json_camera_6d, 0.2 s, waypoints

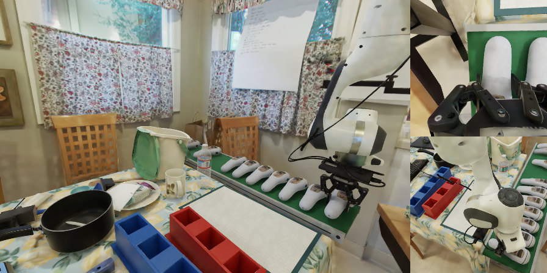R 473 247 710, -5 96 26, -67 -23 71, 51. Camera 471, 4 -96 -27
{"arm": {"position": [0.473, 0.247, 0.710], "rotation": [-0.739, 0.140, -0.659, -0.672, -0.225, 0.705], "gripper": 0.051}}

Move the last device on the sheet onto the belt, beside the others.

{"arm": {"position": [0.472, 0.260, 0.721], "rotation": [-0.733, 0.157, -0.662, -0.679, -0.216, 0.701], "gripper": 0.011}}
